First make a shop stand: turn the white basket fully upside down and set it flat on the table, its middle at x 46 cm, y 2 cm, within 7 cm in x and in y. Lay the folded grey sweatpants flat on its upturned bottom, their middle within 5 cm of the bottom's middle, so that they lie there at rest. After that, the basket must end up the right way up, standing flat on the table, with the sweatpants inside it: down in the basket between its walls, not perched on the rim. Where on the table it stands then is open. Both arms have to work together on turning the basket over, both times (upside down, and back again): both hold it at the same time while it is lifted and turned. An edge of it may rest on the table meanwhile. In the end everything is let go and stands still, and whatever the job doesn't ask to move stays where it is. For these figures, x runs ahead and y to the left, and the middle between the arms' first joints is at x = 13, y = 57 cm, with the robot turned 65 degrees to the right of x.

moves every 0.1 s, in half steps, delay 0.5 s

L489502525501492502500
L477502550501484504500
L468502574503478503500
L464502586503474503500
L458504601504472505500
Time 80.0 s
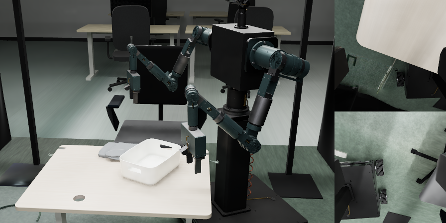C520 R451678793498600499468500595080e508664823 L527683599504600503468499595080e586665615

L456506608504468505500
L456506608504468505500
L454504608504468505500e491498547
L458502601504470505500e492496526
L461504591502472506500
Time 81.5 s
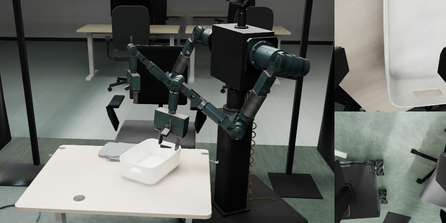C520 R451678793498600499468500595080e508664823 L502687657491599506415489552080e577665648

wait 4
L497524499
L493548498
L497562499e520514453
L499566498500502500500e521514442
L502558493
L504552499
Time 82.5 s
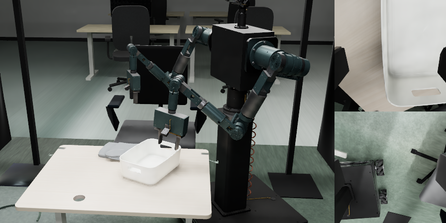C520 R451678793498600499468500595080e508664823 L501688658490599506415489551080e577665646

L502540499499500498468e508502461
L502528499499500498468e501498451
L501514496500500500460
L501504497500500500460
L500500500500500500469
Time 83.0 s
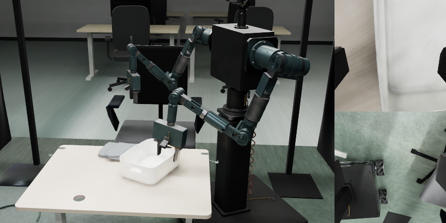C520 R451678793498600499468500595080e508664823 L500703658490599506415488552080e582668639

L500500500500500500483
hold
hold
hold
hold
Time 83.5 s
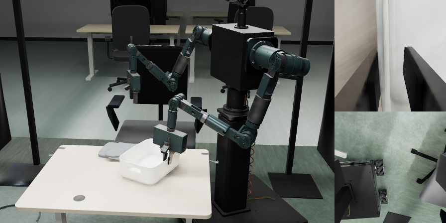C520 R451678793498600499468500595080e508664823 L500708658491599506415489552010e583669633

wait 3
L500498494500508500497
L498496488500516500497
L497496478500524500497
L495496472500530500497e487486443
L492498469498538501497e485480436
L488498464498544501497
L487500467500540500497
